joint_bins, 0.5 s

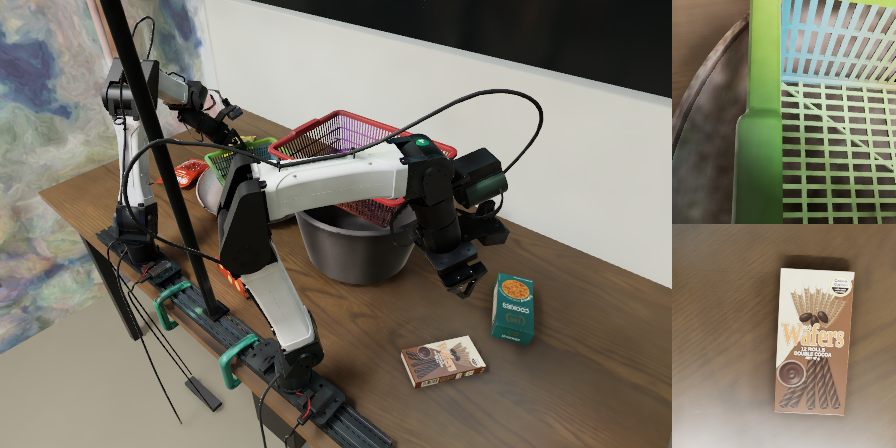R joints -35 75 77 -71 -1 -1, 231 -411 241, 30 -20 -93, -56 -83 0, 88. L joints 32 115 80 -31 42 38, 439 404 107, 62 -38 -68, -33 -92 22, 79. Camera -283 -571 759, 60 48 -64, 63 -77 1

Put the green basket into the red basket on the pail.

128 128 128 128 128 128 255 128 129 130 126 128 128 229
